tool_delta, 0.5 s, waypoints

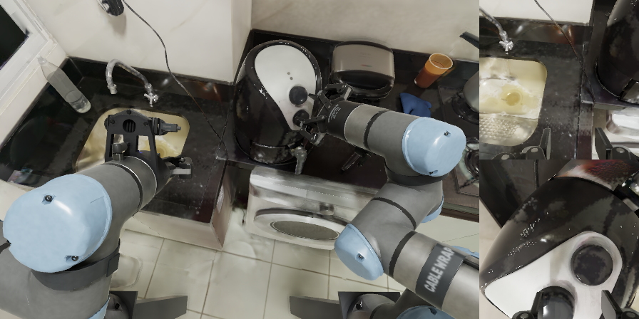R 164 491 392, -36 60 71, -48 53 -70, 58. L -146 464 237, 5 79 61, 100 0 -7, 46. Camera 773, 0 89 45, 100 0 0

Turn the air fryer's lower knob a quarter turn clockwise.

R528525506511489498501 L500500500500500500501
